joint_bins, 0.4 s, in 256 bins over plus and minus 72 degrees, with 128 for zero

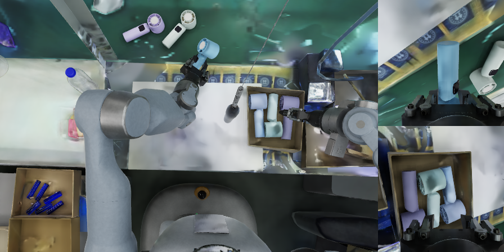R joints 61 10 -105 114 -31 40 -31, 417 -254 147, 25 40 -88, 9 90 43, 45. L joints 127 90 -50 -99 44 23 29, 611 22 83, 74 -22 -64, 49 83 28, 34. Camera 208 42 1285, 14 1 -99, 3 -100 -1

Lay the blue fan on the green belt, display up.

128 128 128 128 128 128 128 112 139 128 124 143 174 105 144 0
